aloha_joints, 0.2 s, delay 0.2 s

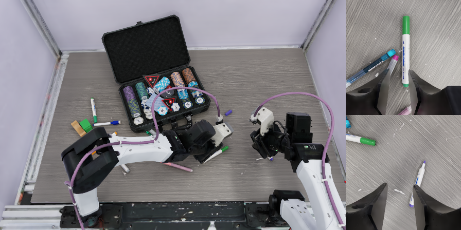R joints -3 47 32 -36 -26 -37, 219 -258 111, 58 41 -70, 66 -75 10, 38. L joints -63 104 63 -5 -3 -1, 212 -91 59, 35 -58 -73, -86 -50 -1, 25. Camera -159 8 951, 50 2 -86, -1 -100 -3
[-1.095, 1.823, 1.091, -0.081, -0.052, -0.025, 0.29, -0.053, 0.812, 0.554, -0.635, -0.452, -0.644, 0.44]

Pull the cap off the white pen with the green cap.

[-1.132, 1.745, 1.010, -0.050, -0.074, -0.058, 0.30, -0.027, 0.806, 0.587, -0.652, -0.417, -0.625, 0.44]
